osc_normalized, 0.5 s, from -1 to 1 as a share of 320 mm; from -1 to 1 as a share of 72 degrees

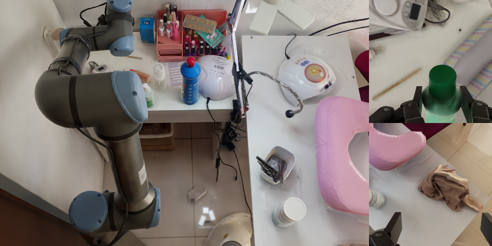R 379 -368 418, 47 -2 -88, -2 -100 1, 88. L 467 789 128, -2 36 -93, -14 92 36, 45. Camera 67 -23 1240, 29 30 -91, 72 -70 0

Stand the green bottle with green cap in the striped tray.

[0.000, 0.000, 0.000, 0.000, 0.000, 0.000, -1.00, -0.060, 0.134, 0.098, 0.077, 0.337, -0.283, 0.91]
